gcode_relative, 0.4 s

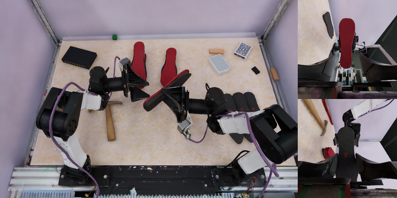R 267 -17 198, 8 100 -1, -1 1 100, 63. L 299 56 202, 9 -100 0, 1 0 100, 87. Camera -165 15 956, 49 3 -87, 1 -100 -3

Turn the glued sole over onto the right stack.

T1 G91 G1 X0.0 Y0.0 Z0.0 A0.0 B0.0 C0.0 S30.1
T2 G91 G1 X-13.7 Y-12.3 Z-1.3 A-0.4 B-0.5 C-0.2 S87.4
